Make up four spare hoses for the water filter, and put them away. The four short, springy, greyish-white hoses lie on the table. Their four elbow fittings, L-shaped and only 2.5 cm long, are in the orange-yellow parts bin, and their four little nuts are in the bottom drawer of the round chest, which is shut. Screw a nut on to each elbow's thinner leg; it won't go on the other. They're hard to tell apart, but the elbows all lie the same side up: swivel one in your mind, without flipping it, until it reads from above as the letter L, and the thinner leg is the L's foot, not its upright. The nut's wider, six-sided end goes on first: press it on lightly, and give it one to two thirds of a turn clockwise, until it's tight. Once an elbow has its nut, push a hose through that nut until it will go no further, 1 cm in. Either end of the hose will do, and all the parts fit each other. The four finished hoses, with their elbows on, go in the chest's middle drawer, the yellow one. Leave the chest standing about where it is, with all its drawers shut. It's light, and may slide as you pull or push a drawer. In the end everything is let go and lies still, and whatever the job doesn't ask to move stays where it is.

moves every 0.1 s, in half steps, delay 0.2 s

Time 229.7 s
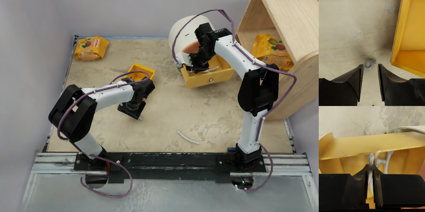C564 R537690392462592510477480595007 L468715347474595518541494591033

R503492503 L504498500
R503496501 L504498500
R503496501 L504498500
L503498501
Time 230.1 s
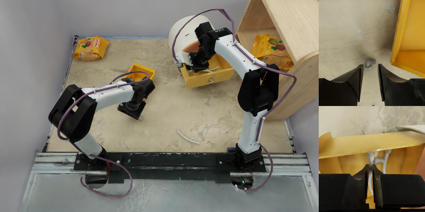C564 R537690392462592511477479595007 L468715347474595518541494591033

R502496499
hold
hold
hold
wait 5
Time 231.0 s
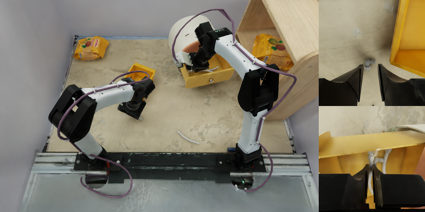C564 R537690392462592512477479595007 L469714347474595519541493591033

R499498498501500502516
R499498498500500500516
R499498498500500500514
hold
hold
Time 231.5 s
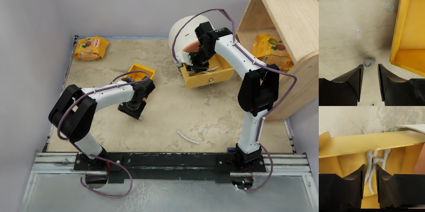C564 R537689393462592512477478595022 L469714347475595518541493591033

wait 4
R502480495503500503500
R502458490506500504500
R502426490514500507500
R501404491519500509500
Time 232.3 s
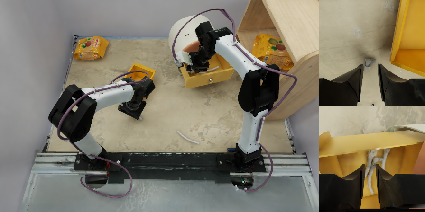C564 R537687393461591514478476595022 L469714347475595518541494591033

R498390490522502511500
R496384491522502512500
R485406452505518511500
R476430415485536511500
